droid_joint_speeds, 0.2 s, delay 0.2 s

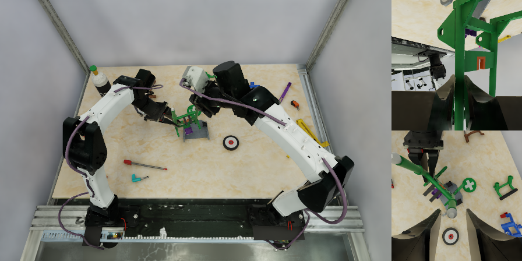R joints 41 83 92 -43 -11 -27, 306 -32 312, 48 68 -55, 87 -42 24, 35. L joints -19 108 92 -67 36 -81, 314 63 168, -10 -59 -80, 88 -43 21, 12. Camera -158 -46 946, 49 4 -87, 1 -100 -4

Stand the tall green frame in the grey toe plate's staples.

[-0.04, 0.04, -0.18, 0.23, -0.08, 0.02, 0.62, 0.00, 0.01, 0.01, 0.00, 0.00, 0.00, 1.00]
